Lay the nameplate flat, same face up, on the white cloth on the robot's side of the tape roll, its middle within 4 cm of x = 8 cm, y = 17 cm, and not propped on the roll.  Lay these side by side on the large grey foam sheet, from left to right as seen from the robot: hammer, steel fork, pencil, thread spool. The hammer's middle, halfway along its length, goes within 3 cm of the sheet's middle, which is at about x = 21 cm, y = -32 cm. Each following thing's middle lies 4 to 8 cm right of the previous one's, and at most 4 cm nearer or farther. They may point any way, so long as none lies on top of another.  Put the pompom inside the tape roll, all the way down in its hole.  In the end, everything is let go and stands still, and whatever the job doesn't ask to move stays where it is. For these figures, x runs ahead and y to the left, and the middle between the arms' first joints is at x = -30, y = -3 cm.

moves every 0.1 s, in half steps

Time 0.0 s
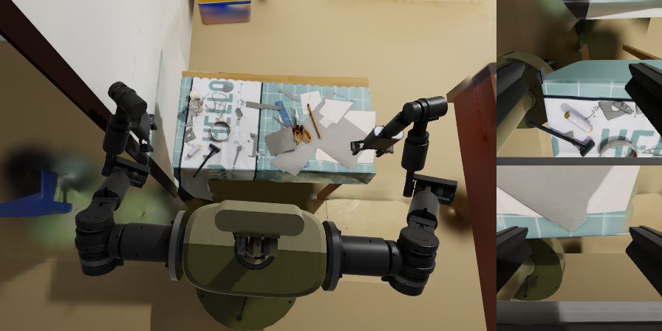C573 R619788352498600499600502493079e641751310 L413790366502600496505504600078e393755327

R485506515500496500460 L508502501500512500462
R466512530500490500460 L518504503500526500462
R438522558502482500460 L532508504498548502471
R415530581502478500478e452474541 L544512503496566502490e479470519
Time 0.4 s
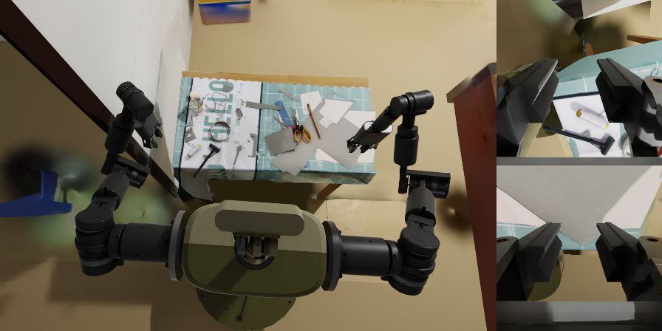C573 R610793360499600498600501501029e635750314 L418792366499600494533506594035e392753329

R404532592502474500500e439466548 L550512505494574500506e480462525
R402532594504472500500 L550514505494580500500
R401532590502474500500 L555514507492580501500
R403532588502476500500 L554512505492580501500
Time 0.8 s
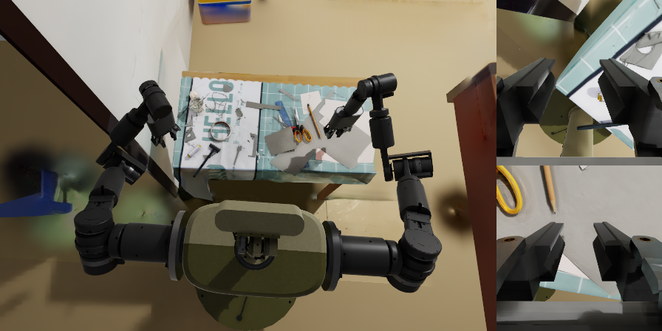C573 R591801379499600498598501520027e621743323 L428795367493599491581511558038e392746334

R426522567502482500500 L556512504492580497500
R449512545502486500500 L557512506490578497500
R473504524502492500500 L555512507488578497500
R488498507 L556512504488580497500
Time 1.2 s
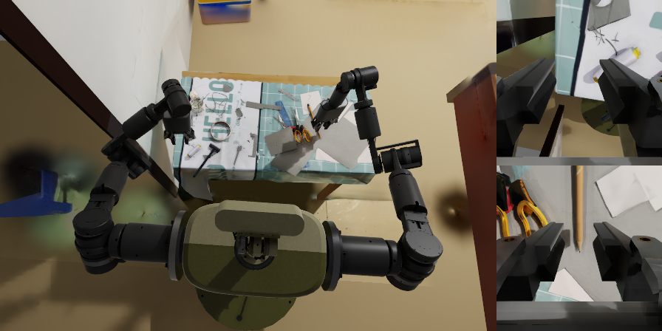C573 R582804387499600499596501527027e612737327 L439798368488599488599512500038e399740339

R496496502 L556512504486580497500
R496498502 L557512506486578495500
L555512507486574493500
R496498500 L552512505486570495500
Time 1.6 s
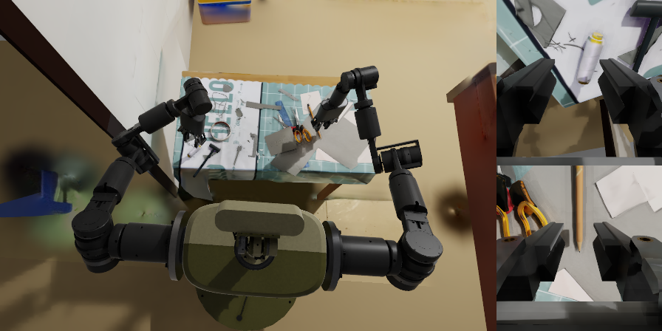C573 R582804387499600499596501527027e612737327 L450801369483597485582505443038e409735343

L538508504490550497500e556502500
L528504502494532496500e544512493
L514502499496514498500
L506500500
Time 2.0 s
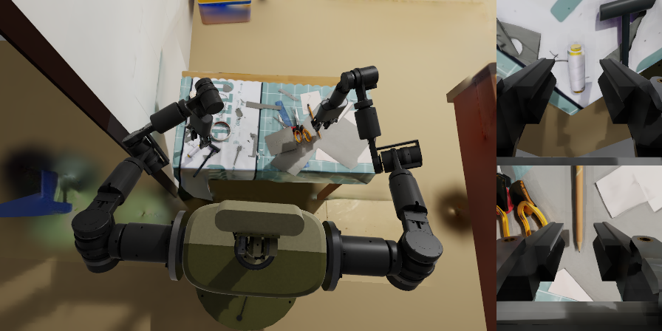C573 R582804387500600499596501527027e612737327 L455802369482597484569501427038e416735343

hold
hold
hold
R500516504 L500516502500498498500
R500532506 L498532502
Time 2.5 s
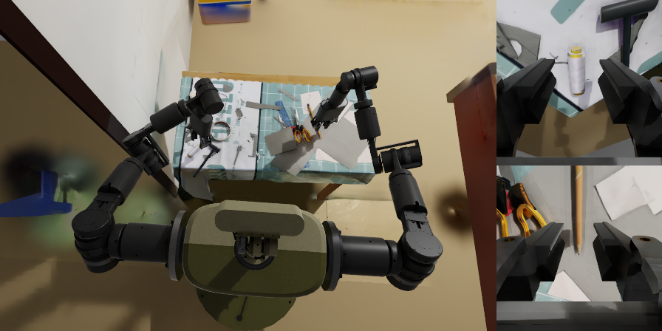C573 R582805388499600500596501528027e611738327 L455804369482597484569500428038e416736342

R498544506 L494544498
R498552504500502498500 L494550494500498500500e503540480
R498538500 L494536494e507538480
R498522500 L498522494
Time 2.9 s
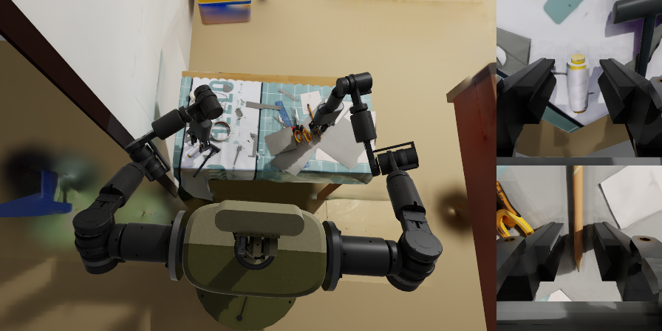C573 R582814388500600499596500527027e610740326 L453812369482597483570500429038e416742340

R500510500 L500510498
hold
hold
hold
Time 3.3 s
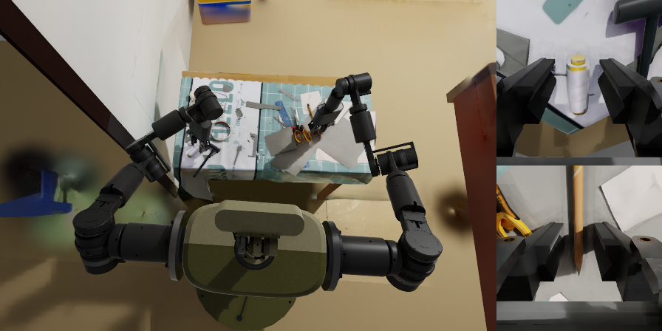C573 R582814389500600500596500527027e610740326 L453813368482597483570500429038e416743339

R500500500500500502473 L500500500500500500462
R500500500500500502473 L500500500500500500462
R500500500500500500481 L500500500500500500473
R500500500500500500493 L500500500500500500482
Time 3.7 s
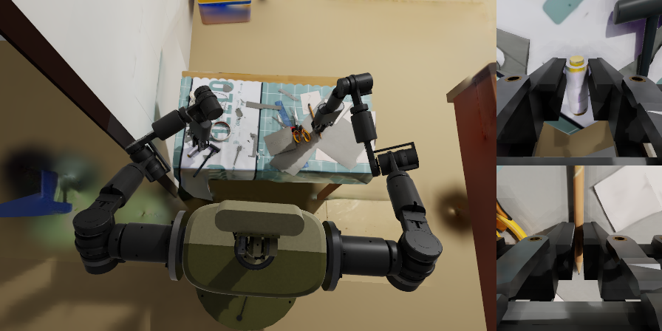C573 R583814389500600500596500527007e610740326 L453813368482597483570500429019e416743339

R500500500500500500493 L500500500500500500482
R498500498500500500493 L500500500500500500482
R500480498 L500480500
R500460498 L500462500
R541456481500504500493 L532448502510472499490
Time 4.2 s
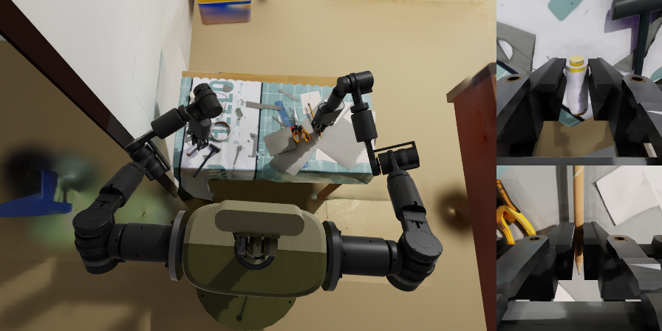C573 R583809387500600500596500527007e613740325 L454808369483597484573502432019e417741340

R580458463500508500493 L560442500518444501490
R609476447498512498493 L580452499520432501490
R617490443500512500493 L586466499522424499490
R622500438500512500493 L590470498522422495490
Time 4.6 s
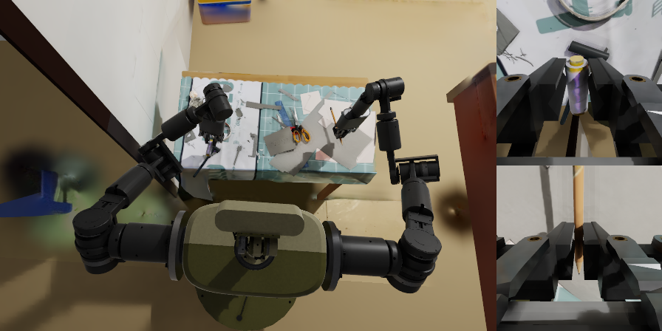C573 R605804377500600500598500519007e630745319 L471798369490599492598508481019e428741338

R621502440500512500493 L588470498520422495490
R580528461498508498493 L584472497518428493490e544490493
R541554479 L582474497515432491490e534484498
R513546491 L558482498510450493490
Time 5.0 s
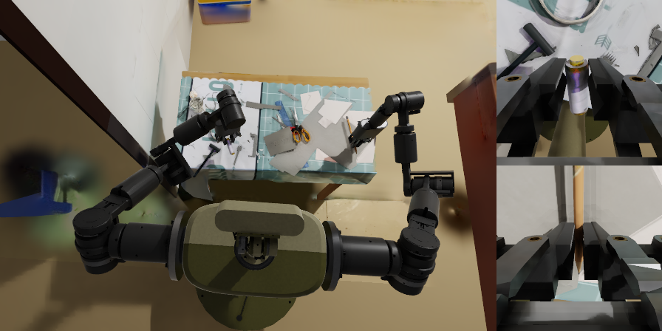C573 R619811370500600499599500515007e641750311 L488793368497600501594502534019e437740336

R506530496 L540486499506468496490
R500514500 L518494501504484498490
L504498500e490494507
Le487492509
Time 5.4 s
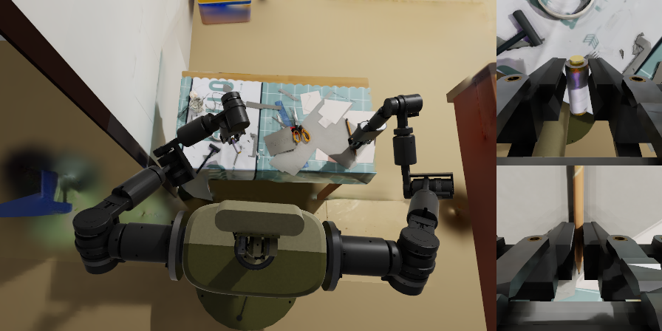C573 R619813370500600499599500514007e641751309 L491792368498600503590500545019e440740336

hold
hold
hold
R500500500500502500532
R500500500500502500532
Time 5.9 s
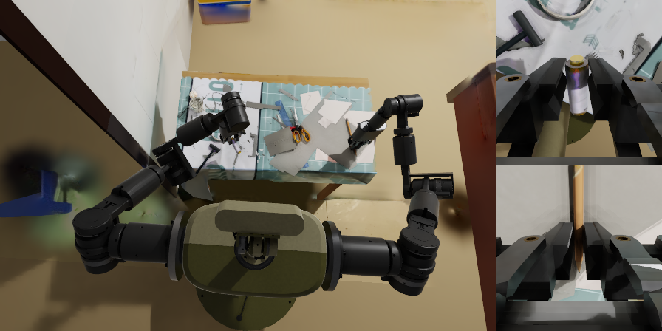C573 R619813370500600499599500514019e641751309 L491792368498600503590500544019e439739336

R500500500500500500528
R500500500500500500509
hold
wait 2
R500478500
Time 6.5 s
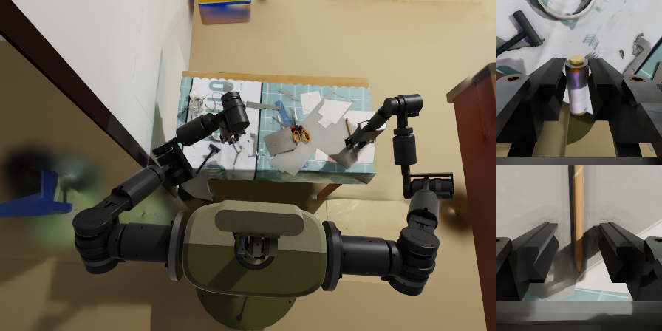C573 R619813370500600499599500514037e641751309 L491792368498600503590500545019e439739336

R500456500
R462442496506498504500
R423436491510494505500
R391456485512490505500
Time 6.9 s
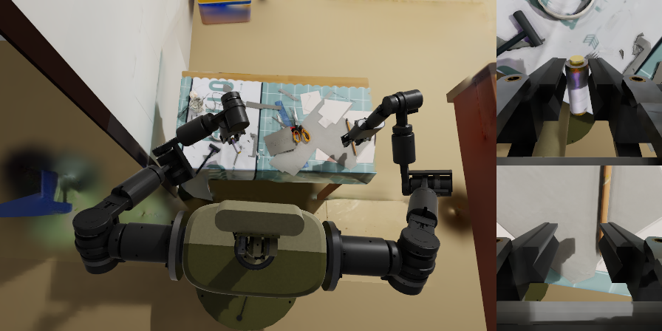C573 R609801369498600504599501516037e638750312 L491792368498600503590500545019e439739336

R371478484514490507500
R363486483516488507500
R363484483516488507500
R363484481516488507500
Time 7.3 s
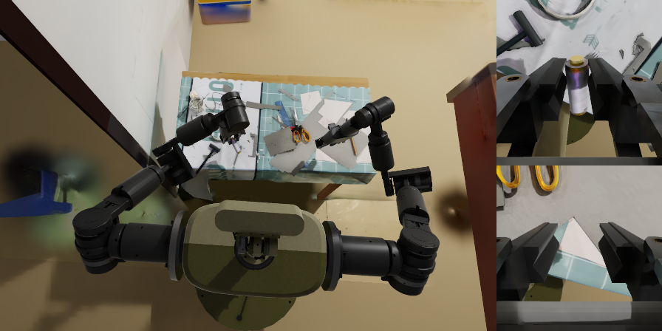C573 R580798365492598516597504524037e625755313 L491792368498600503590500545019e439739336

R363484481516490507500
R363486483516490507500
R363484483518488505500
R363482483518490505500
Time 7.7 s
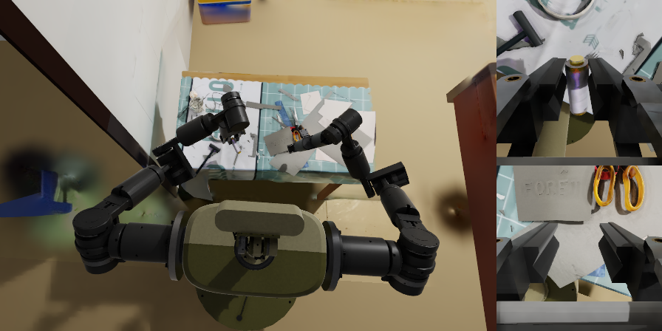C573 R552795362487595527595504531037e608758313 L491792368498600503590500545019e439739336

R361482483516490505500
R361484483516488505500e426488503
R363482483518490505500e430484502
R365482482520490505500
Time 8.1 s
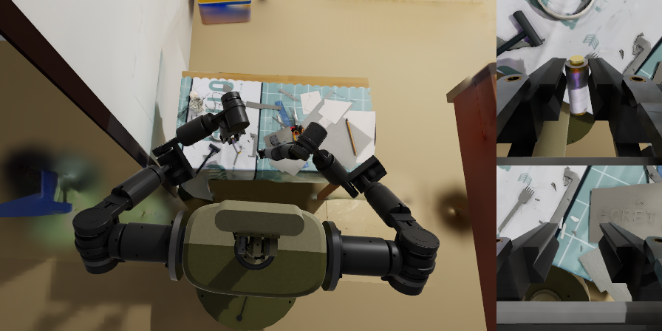C573 R523791358481590538592503538037e592756312 L491792368498600503590500545019e439739336

R363482483518490505500
R373498492516492503500
R382516501514492503500e441480492
R429530512508494501500e476486502
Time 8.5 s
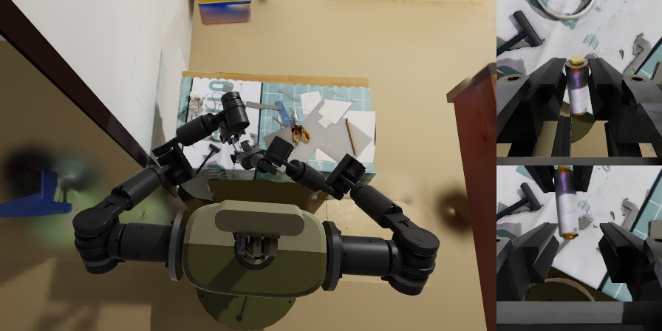C573 R498793357477585547590500544037e579754310 L491792368498600503590500545019e439739336

R471536522
R493524514
R498506504
hold
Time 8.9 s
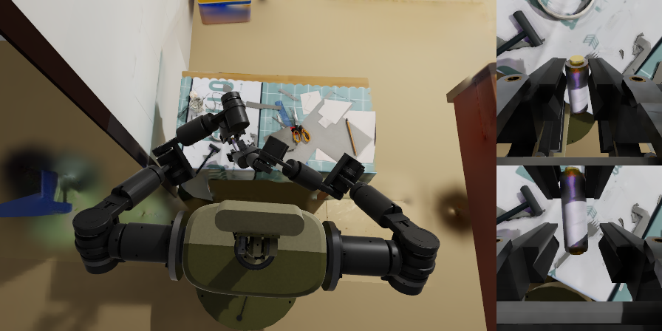C573 R496797360477585547590500544037e579753310 L491792368498600503590500545019e439739336

hold
R500500500500500500462
R500500500500500500462
R500500500500500500473
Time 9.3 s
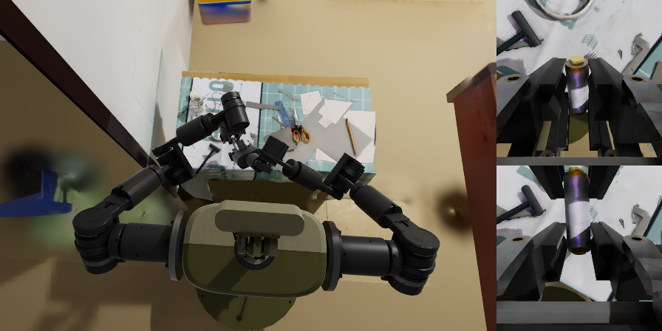C573 R496796360477585547589500545021e579753310 L491792368498600503590500544019e439739336

R500500500500502500480
R500500500500502500480
R500500500500500500480
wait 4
L500500500500500500520
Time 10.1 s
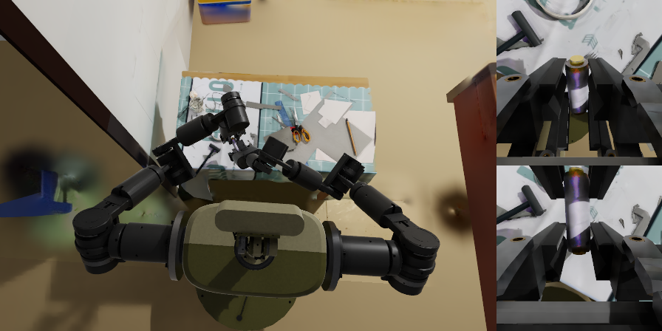C573 R496796360477585547589500545021e578753310 L491792368498600503590500544019e439739336

L500500500500500500520
L500500500500500500518
L500500500500502500506
hold
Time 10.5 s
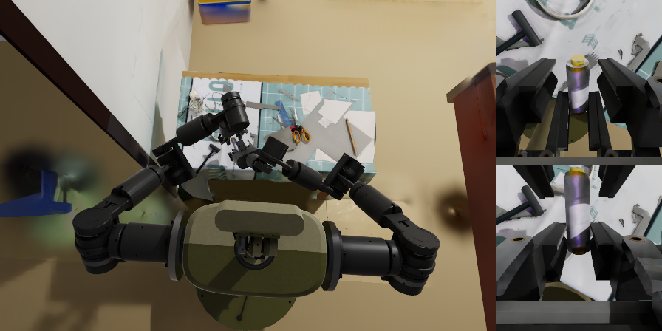C573 R496796360477585547590500544020e579754310 L491792368498600503590500545036e439739336

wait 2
R517504489 L500480498
R535510476 L498460496500502500500
R577512485496504498490 L467482482494536502500
R612512499492508499490 L436512468488568505500e427502523
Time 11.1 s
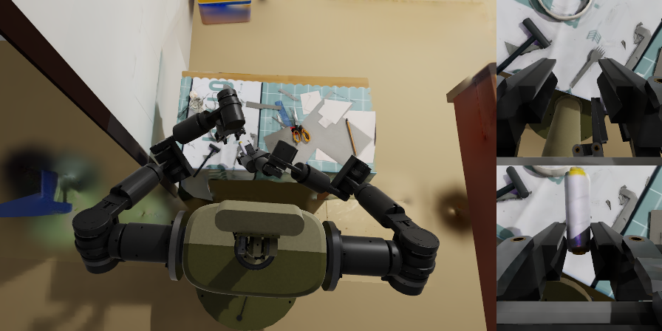C573 R507798357478586546590500543020e588757310 L487788366498600501597502526036e435738338

R633510514492510499490 L415540461486576505500e407516518
R635508518492510499490e609504515 L411552461484582503500
R637508519492510497490e613496513 L413556461484578501500
R640506521492510497490 L417554461484572499500
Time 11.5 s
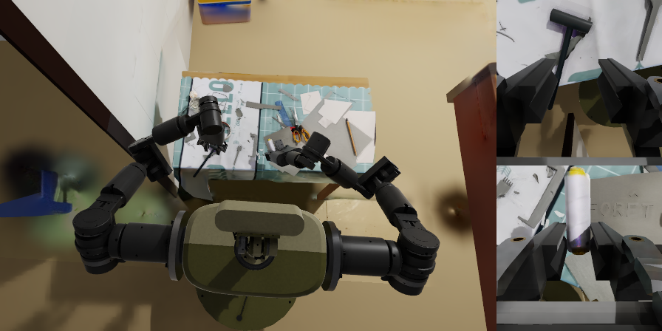C573 R535800360482589542593502536020e610758312 L469798357494600492594503466036e418742339

R639508519492512499490 L438540470488552499500e455536481
R637508519492512499490 L459526481492534499500e481534479
R639508519492510497490 L481514491496516500500
R639506519492510497490e613468483 L496504498
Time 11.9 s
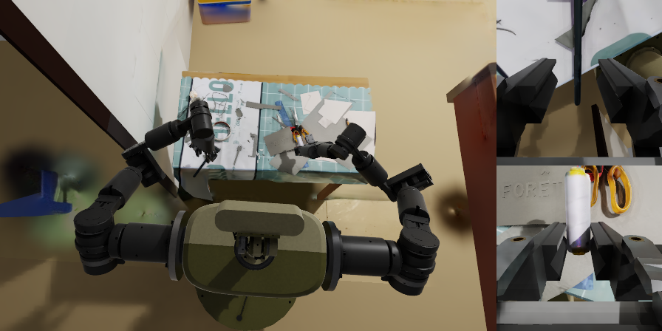C573 R564801364487592537596502529020e632756309 L462803353492599488584500446036e412748336

R639506517492512497490e611462477
R639504519492512497490 Le511514489
R637504519492510497490 Le513518487
R637506519492510497490
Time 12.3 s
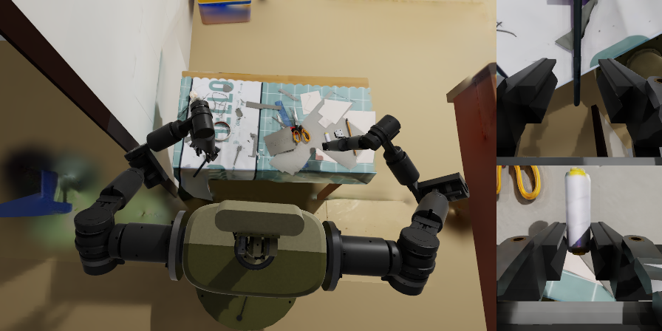C573 R593802368491594533598501522020e652748302 L462803354492599489584500446036e414749336

R637506517494512498490
R637506517494512498490
R637510517492512497490
R633512518492512497490 Le511514489
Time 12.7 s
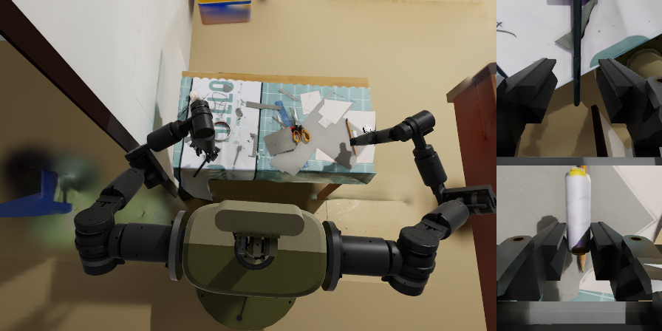C573 R622804372496596528599501514020e665742294 L462803354492599489584500446036e414749335

R591534512496508498490 Le511514489
R549554507498506498490
R518548499
R506530498
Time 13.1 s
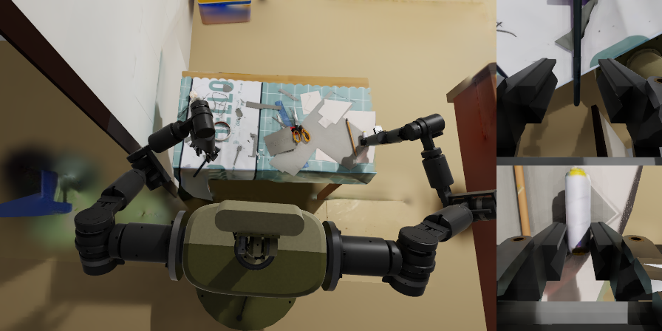C573 R632812373498596527600500510020e668742290 L462803354492599489584500446036e415750334

R500514500
R500504500
hold
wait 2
R498500500500500500515 L498500500500500500496
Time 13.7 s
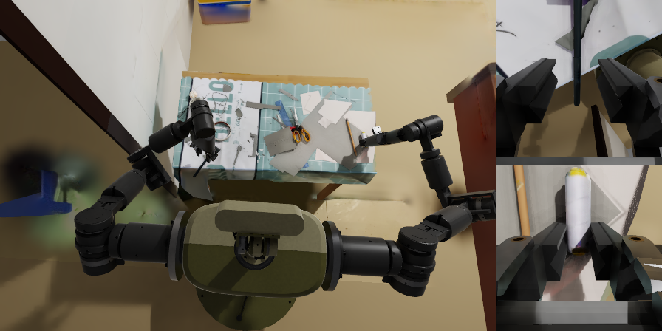C573 R632813373497596527599500510020e668743290 L462803354492599489584500446036e415751334

R498500500500500500515
R500500500500500500514
R500500500500500500506
hold
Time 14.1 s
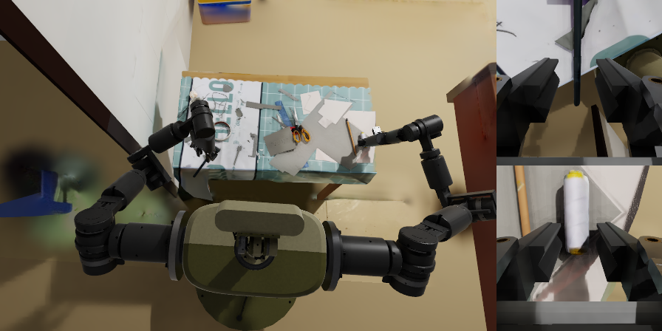C573 R631813373497596527599500510032e667742290 L462803354492599488584500446032e415751334

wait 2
R500478500 L500516500
R500454500 L502532500
R460442495502496502500 L500544498500502500500
R421438489504494502500 L498552496
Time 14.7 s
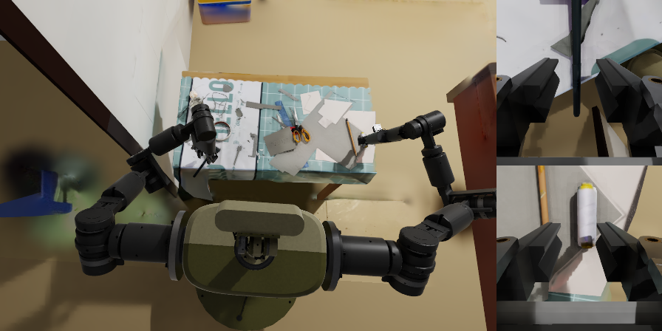C573 R626804372497596527599500511032e667741292 L462810354492599489584500445032e414753332

R421462489504492502500 L496538496
R437486492504494502500 L498522498e507522482
R468496496 L500510500e511516485
R490498499 L502504498
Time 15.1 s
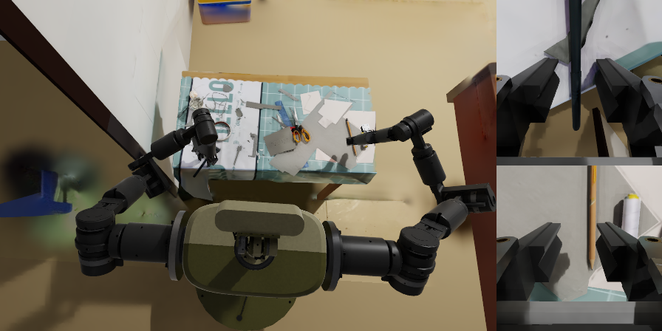C573 R615800371494595530599501515032e664742296 L462814353492599489584500445032e414757329

hold
hold
L500500500500500500467
L500500500500500500467
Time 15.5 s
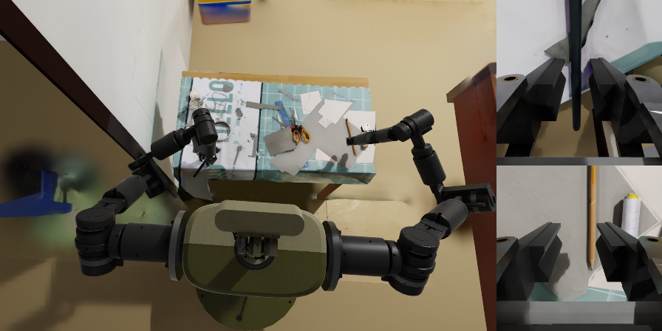C573 R615800371494595530599501515032e664742296 L462814353492599489584500445015e414757329

L500500500500500500479
L500500500500500500491
L500500500500500500491
L500500500500500500491
R480498497500498500500 L500478500
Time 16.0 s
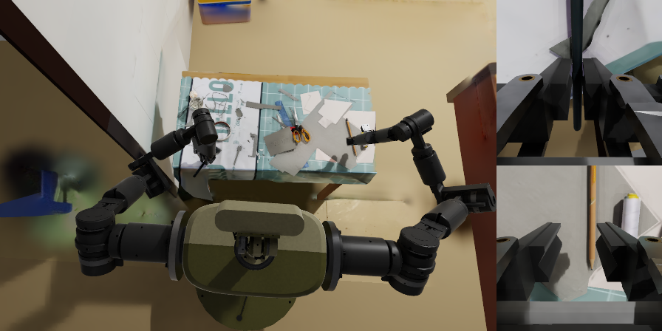C573 R615800371495595530599501515032e663742297 L461814353492599489584501445009e415756330

R458496495502496500500 L502456500
R415492487504492502500 L533442518510468501491
R385488483504490502500 L562436536520436505491
R369486482506488504500 L581444545524424502491
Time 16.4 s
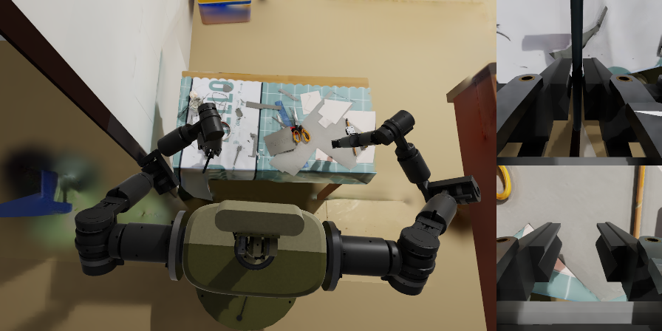C573 R596799368492595532598502520032e654746303 L470802358493600496597506475009e425752332

R363486481508488503500 L587454549526418500491
R362486479506488502500 L585458547526420496491e569462508
R361484481506488502500e409506550 L583460545524424495491e557456510
R361484481508490503500e407500546 L560470534518446495491
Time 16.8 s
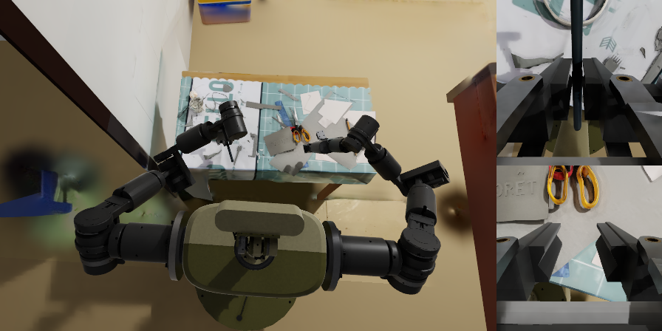C573 R567796364488593536596502527032e635750313 L487794367494599509594503534009e439745333

R361484481508488503500 L541478521512466495491
R360484479508488501500 L519490511506484498491
R360484479508490501500 L506498504e487484517
R360484479508488501500 Le477482521
